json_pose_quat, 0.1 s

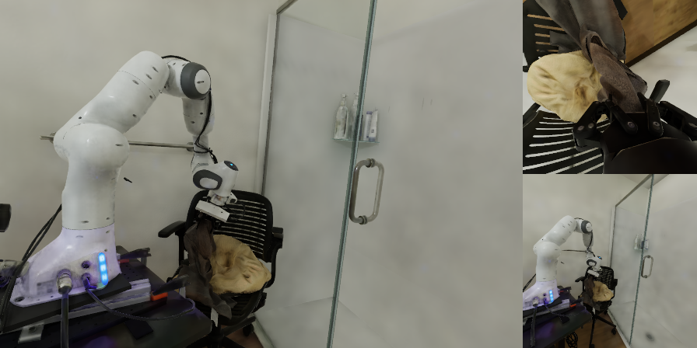R 505 216 99, -4 42 -91, -63 70 35, 59. Camera -196 -744 518, 73 67 -12, 68 -73 7
{"arm": {"position": [0.505, 0.216, 0.099], "rotation": [0.055, -0.330, 0.919, 0.208], "gripper": 0.059}}

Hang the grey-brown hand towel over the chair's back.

{"arm": {"position": [0.507, 0.215, 0.160], "rotation": [0.037, -0.323, 0.924, 0.203], "gripper": 0.020}}
